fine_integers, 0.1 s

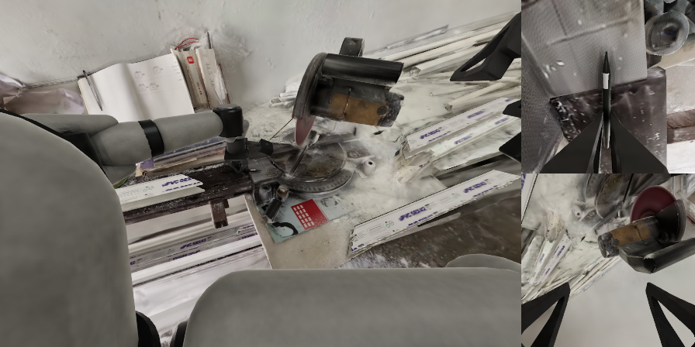R 326 -247 354, 78 1 -63, 30 87 39, 89. L 526 133 14, 1 0 -100, -100 -2 -1, 8. Base. Camera 63 61 468, 70 0 -72, -1 -100 -1
32623,-24714,35387,5660,21976,2885,8950,52598,13264,1393,-22455,21919,-95,787,0,0,0

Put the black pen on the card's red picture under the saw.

32623,-24715,35388,5660,21975,2885,8950,52445,12942,3030,-22310,21971,-180,0,0,-1,1
